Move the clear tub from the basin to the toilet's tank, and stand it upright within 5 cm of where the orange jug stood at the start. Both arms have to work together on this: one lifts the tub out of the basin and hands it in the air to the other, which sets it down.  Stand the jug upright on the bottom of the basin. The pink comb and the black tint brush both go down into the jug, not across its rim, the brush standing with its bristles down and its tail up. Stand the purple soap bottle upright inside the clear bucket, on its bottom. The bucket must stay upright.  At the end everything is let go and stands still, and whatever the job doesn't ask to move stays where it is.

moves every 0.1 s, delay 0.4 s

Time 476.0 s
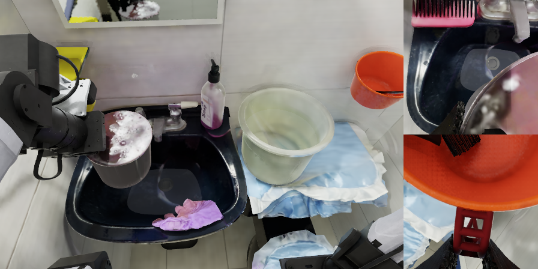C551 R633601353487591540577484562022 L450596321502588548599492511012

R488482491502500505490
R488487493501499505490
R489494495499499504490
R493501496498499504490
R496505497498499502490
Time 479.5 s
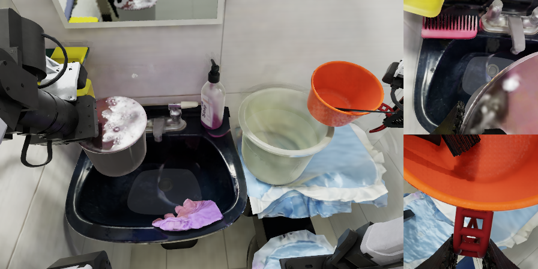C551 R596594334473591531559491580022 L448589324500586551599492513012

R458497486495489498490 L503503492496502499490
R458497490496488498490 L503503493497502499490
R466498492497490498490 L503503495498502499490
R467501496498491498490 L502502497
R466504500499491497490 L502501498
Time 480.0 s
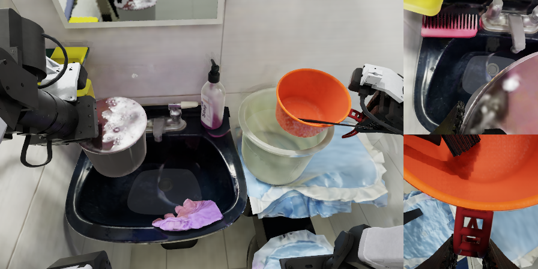C551 R577592330468592525541490591022 L448589323500587550599492513012

R464506504501491497490
R466509508503493497490
R468513511505496497490
R467515513506497497490
R477510513507499498490
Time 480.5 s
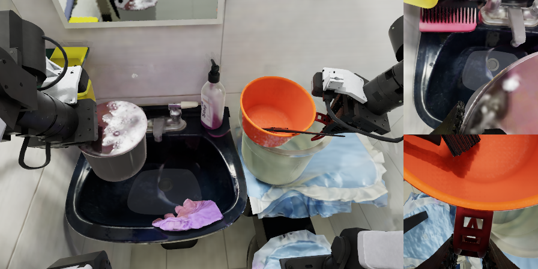C551 R559593328463592514521493597022 L448590322501588548599492511012

R478510515507500498490
R476514515507501498490
R469519514507499499490
R476514513506500499490
R476514516507501499490
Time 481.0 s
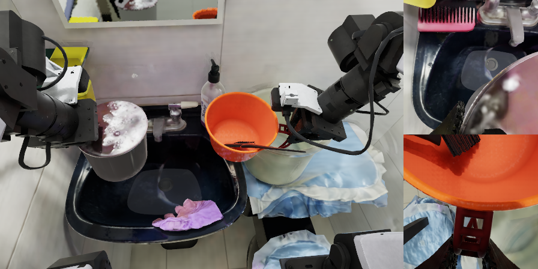C551 R545600328462592510510493599022 L449590322502588548599492511012

R473517517507501499490
R466524515506499499490
R474518515505500499490
R474517517506501500490
R470517518507501500490
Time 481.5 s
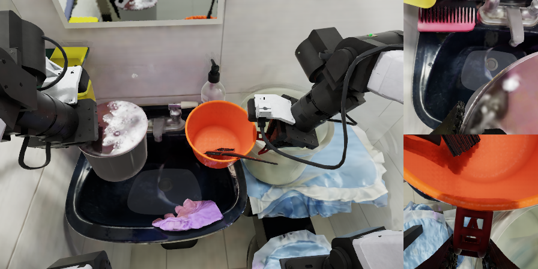C551 R533608327461592509503491600022 L449590322502588548599492511012

R464523515506499500490
R472517515506500500490
R472517517506500500490
R469517517507500501490
R461523515506498501490
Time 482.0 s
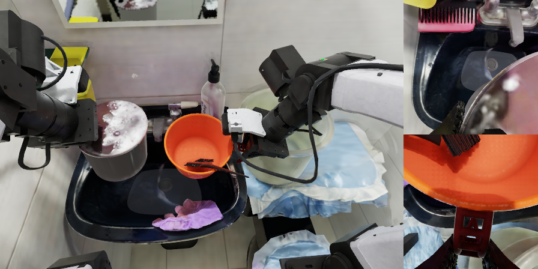C551 R522616327460592506497492600022 L449589322502588548599492511012

R470517514506500501490
R472518515507501501490
R470520516507501501490
R466525515506500500490
R466531514505501500490
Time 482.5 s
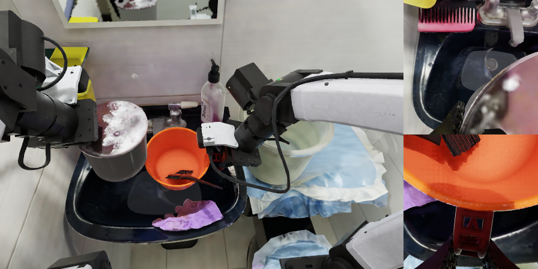C551 R510625327460592503490492599022 L449590321502588548599492511012

R466530517505503501490
R468525519506503502490
R470527520505504501490
R471529521504504500490
R474522523505504500490
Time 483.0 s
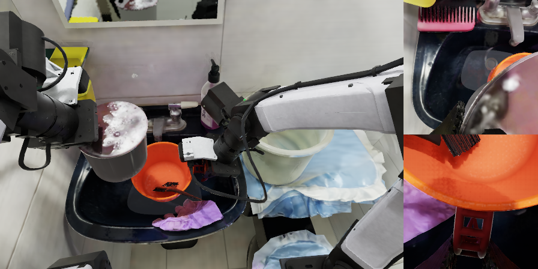C551 R501639325462593499486495599022 L449590321502588548599492511012

R482523526502505498490 L500499501
R488521527500506496490
R492521527499506495490
R498520523498506495490 L499499501
R502517520498506495490
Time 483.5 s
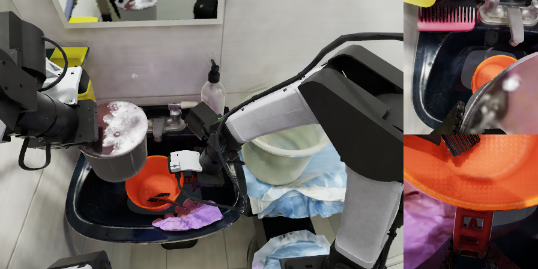C551 R496651327466594495487501599022 L449590321502588548599492511012

R503515517498506495490 L499499502
R502513514499505496490
R501511511499504496490 L500499502
R501511510499503497490 L500499502
R500511510500503497490 L500499502
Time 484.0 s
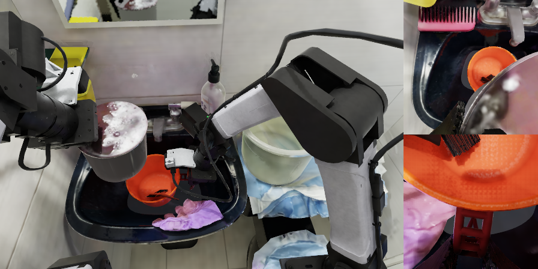C551 R495658333469595493491505600022 L448590321502588548599492511012

R500511509500503497490 L500499502
R499510509500502498490 L500499502501499500490
R498507509 L500499502
R498504509 L500499502
R498503508 L499499502
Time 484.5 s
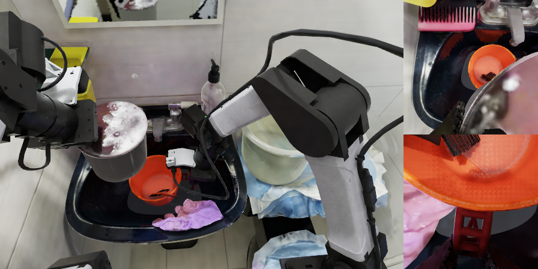C551 R495662334471595491493507599022 L448590321502588548599492511012

R498503508 L499499502
R498503508 L499499502
R498503508 L500499502
R499503507
R501503504
R502502502
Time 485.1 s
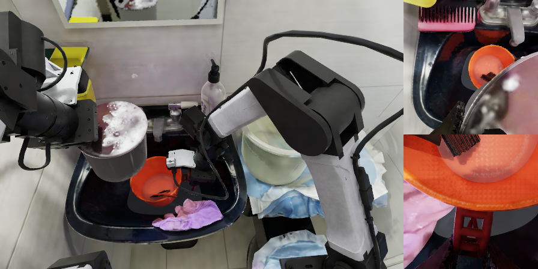C551 R495663335471595491493507599022 L448590322502588548599492511012

R503502501
R503502501
R503502501
R503502501
R503502501
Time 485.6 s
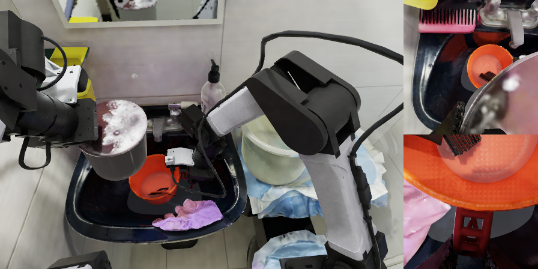C551 R494663336470595491493507600022 L448590322502587549599491512012

R502502501
R502502500
R502502501
R502502500
R502502500
R502501501
R502501501
R502501500
R502501500
R502502501501501499514
R501502501501501499513
R502502499500501498522
R498498496499498501511
R500485493497497502506
R505476491496496501500
R509456492496500502500
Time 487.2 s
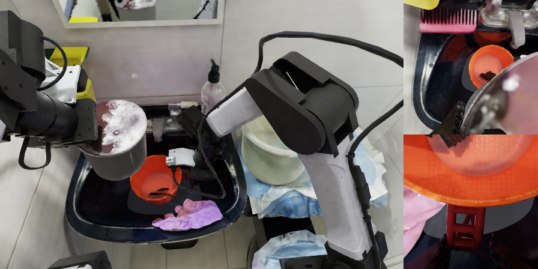C551 R496665337475597494498506600041 L448590322501587549599492512012

R512437495497505503500
R508421497501512507500
R504418495503518509500
R502426487503521509500
R499434482502522509500
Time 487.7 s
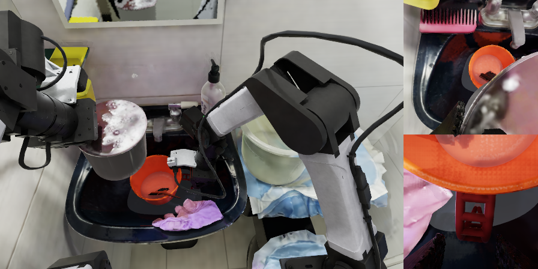C551 R499660335477597491500509600044 L448590322501587549599492512012

R499437480502522509500
R497437478502522509500
R495435478502522510500
R494435478501522510500
R493434479500522509500
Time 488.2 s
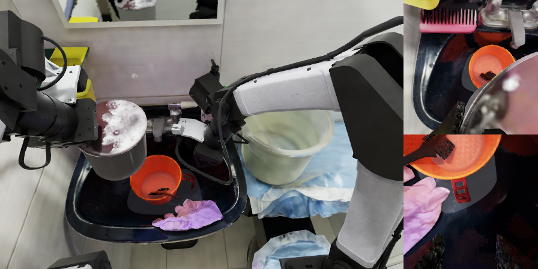C551 R501633337469595508530501595044 L448590322501587549599492512012

R490431481500523509500
R485425483500523510500
R484422483499523510500
R485423482498523509500
R487425481497523509500
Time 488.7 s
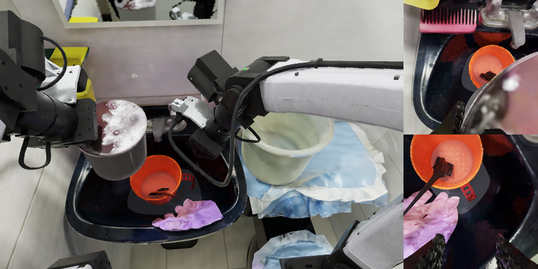C551 R499610332468592522561502580044 L448590322501587549599492512012

R485432481497523508500
R483441483496522507500
R480462486497518505500
R481478489497513504500
R484488490498509503500
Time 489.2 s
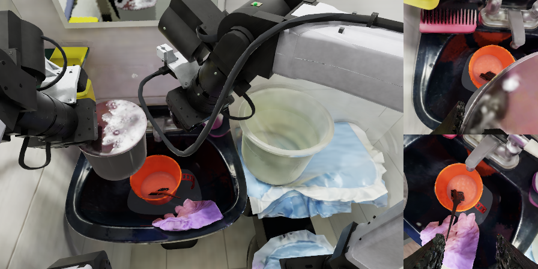C551 R490581330466588534582510557044 L448590322501587549599492512012

R484489492500506504500
R488487492501502504500
R489487491501499505500
R488488492501497504500
R487490491501496504500
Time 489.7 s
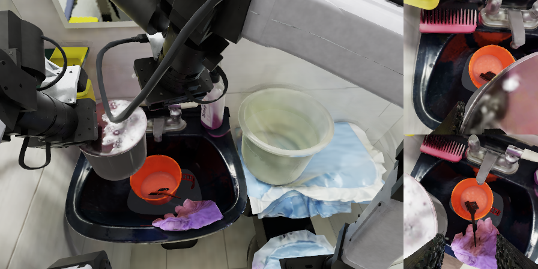C551 R483576329470588538590513541044 L448590322501587549599492512012

R485491491501494504500
R486491490501494504500
R485489491502494504500
R484488491502494505500
R487487491502494505500
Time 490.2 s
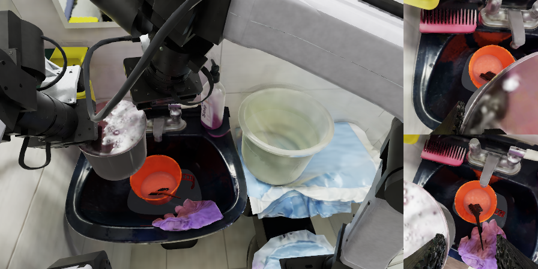C551 R480576329471588538592514537044 L448590322501587549599492512012

R490487492502494505500
R491486493502494505500
R491486493502494505500
R491486493502494505500
R491486493502494505500
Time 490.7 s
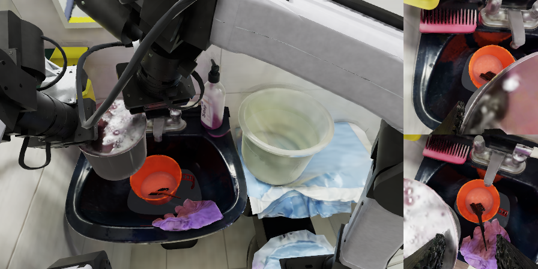C551 R478577328471588538592514538044 L448590322501587549599492512012

R492487494502495505500
R493488495502495504500
R495490497501496504500
R497490498501497504500
R498493498500498503500
R499494497
R500495498
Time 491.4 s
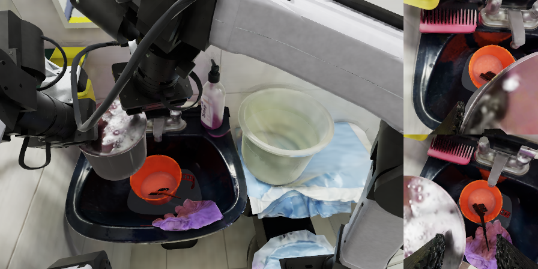C551 R477575327469587538590514541044 L448590322501587549599492512012

R501495498
R501496499
hold
hold
hold
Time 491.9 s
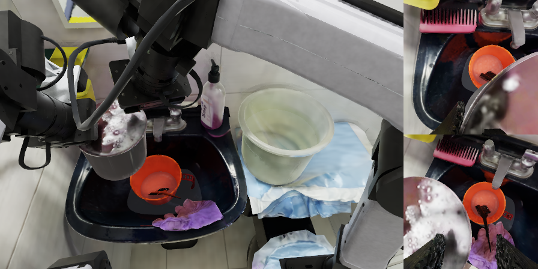C551 R476574327466586538589516543044 L448590322501587549599492512012

R500502500
R501502500
hold
R501502500
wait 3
R495508505504501501500
R489514510508502502500
R487524511509502501500
R487525511509502500500
R490518511508502500500
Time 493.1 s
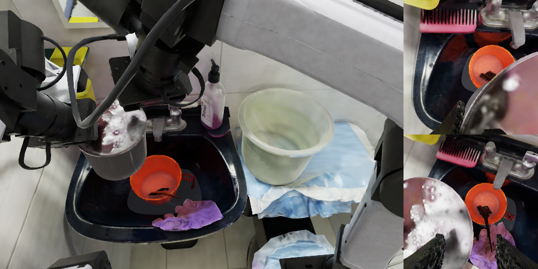C551 R476573327465585538589517543044 L448590322501587549599492512012

R493513511507502501500
R495512511505501500500
R498514509504501499500
R499513508504501498500
R500514508503501497500
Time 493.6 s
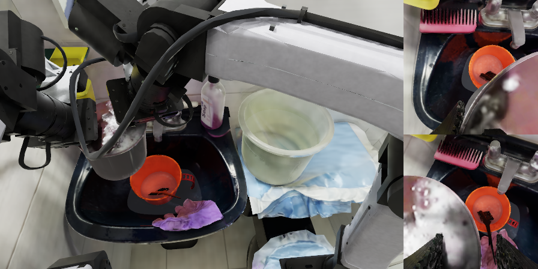C551 R471583328464583542588516544044 L448590322501587549599492512012

R501514508503501497500
R501514508503501497500
R503514508502501496500
R504512507502502496500
R503511507502502496500
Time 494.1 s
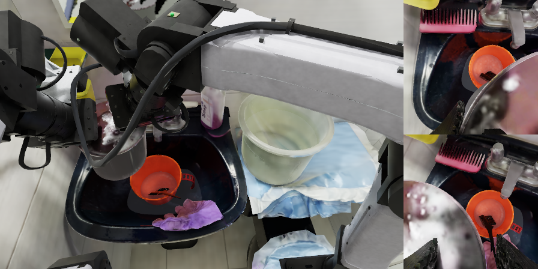C551 R470585328463583542588517544044 L448590322501587549599492512012

R503511506502501496500
R503511507502501496488
R503511507502502496488
R503512506502501496479
R503512506502501496486
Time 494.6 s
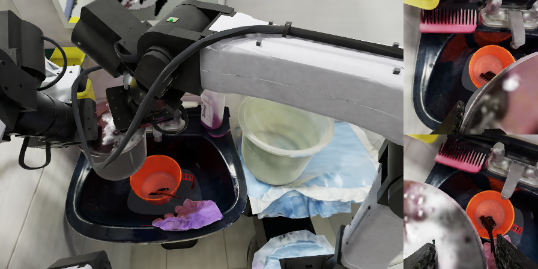C551 R470586328463583542588516545044 L448590322501587549599492512012

R503512506501501496475
R502510504501501497481
R500508503500501498493
R500508502500501498493
R501508502500501498493
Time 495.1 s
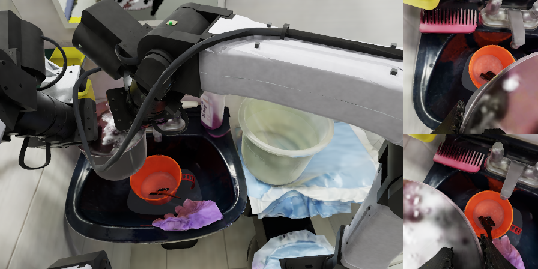C551 R471587329465583543588515544009 L448590322501587549599491513012

R501508502
R501507502
R501507502
R501507502
R501507502
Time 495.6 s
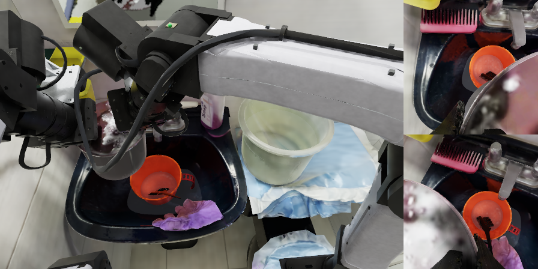C551 R470587329464583544588515544009 L448590322501587549599492513012

R501506502
R501506502
R501506502
R501505502
R502505501
R502505501 L502499499
R502505501 L502499499
R502505501 L502499499
R502505501 L502499499
R502505501 L502499499
R502505501 L501499499
R502505501 L502500499
R502505501 L502500499500501499515
R502505501 L502500499500501499515
R502504501 L502501498499501499527
R499486497500499504493 L496506495496499502515
R494465498502499511493 L494499488493498503509
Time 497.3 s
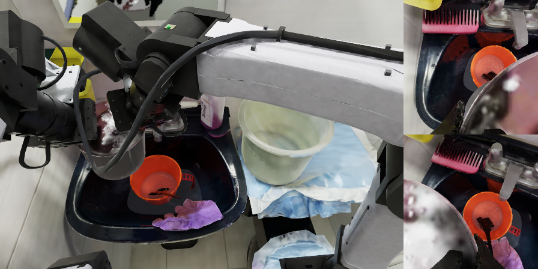C551 R470588329465583544588514544009 L448590322500587548599492513013

R492462499502499512493 L495490482492498503500
R492463499502499512493 L494478481494496501500
R492468498502499511493 L494475481494494499500
R502480498500500508493 L492490487496487495506
R510496499499501504493 L491505494497482492506
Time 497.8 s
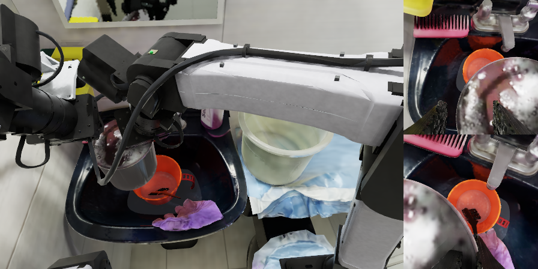C551 R473597330475587543590505543009 L450582322505585553599488510040

R524508501497503501493 L492524498496479489505
R536517503497504499493 L492530501498478489500
R534519502496504498493 L491529504499480491500
R533516503497503499493 L490525507501481492500
R532513502497503499493 L489522509502481493500
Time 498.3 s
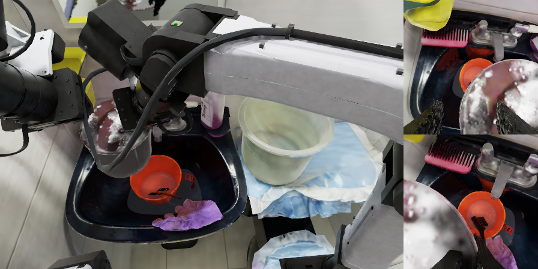C551 R475587330467583546590513542009 L449575321505582557596480520046

R538516501497503499493 L488524508502481493500
R527515500497501499493 L489521506501484496500
R528516500497501498493 L488521506500484496506
R529517501497501498493 L487522506501483496506
R537519501496502497493 L487525506500482495500
